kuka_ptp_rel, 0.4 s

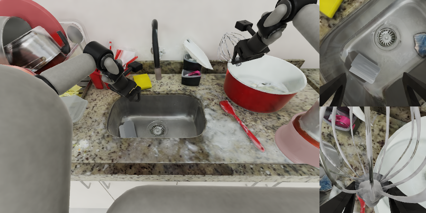R joints -50 36 -21 -85 45 78 -13, 641 -236 203, 45 18 -88, 37 -93 0, 42. L joints -40 49 -36 -104 46 67 -16, 556 196 90, 31 -25 -92, -61 -79 1, 74. Torso joints 688. Base. Camera 65 59 532, 70 3 -72, 2 -100 -2

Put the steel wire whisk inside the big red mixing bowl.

R: GRIP(0.0)
L: GRIP(74.4)
SET_base({forward 12.1, left 2.8, turn_left 0.06})
